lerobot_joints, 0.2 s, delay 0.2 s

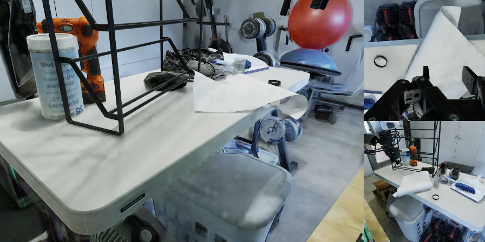R joints -3 -45 -13 -149 -6 118 -16, 363 -99 293, 23 2 -97, -7 100 0, 50. Camera 64 648 280, 68 -60 -42, -66 -75 1
{"j1.pos": -2.6, "j2.pos": -45.2, "j3.pos": -13.1, "j4.pos": -149.1, "j5.pos": -6.0, "j6.pos": 118.3, "j7.pos": -15.6, "grip.pos": 56}

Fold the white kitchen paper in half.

{"j1.pos": 8.5, "j2.pos": -29.9, "j3.pos": -11.0, "j4.pos": -150.7, "j5.pos": -4.2, "j6.pos": 130.1, "j7.pos": -23.6, "grip.pos": 50}
